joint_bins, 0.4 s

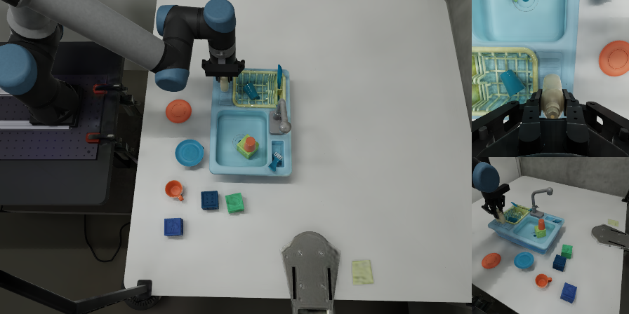R joints -184 -67 113 -136 -90 86, 547 92 177, 0 0 -100, -100 0 0, 25. Camera 594 -456 1095, -1 29 -96, 100 2 0

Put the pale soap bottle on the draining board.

128 130 129 125 128 128 0
